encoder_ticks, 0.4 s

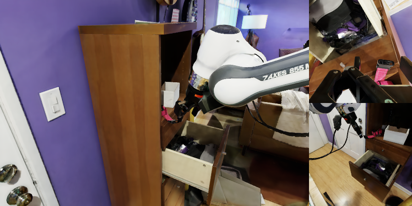R joints -11 -11 2 -126 -11 137 23, 576 -115 51, 34 -20 -92, 45 89 -3, 66. Camera 334 440 388, 52 -74 -42, -82 -57 -2
1923,1920,2068,619,1918,3604,2311,66

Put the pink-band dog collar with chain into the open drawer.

1922,1968,2084,660,1897,3629,2371,66
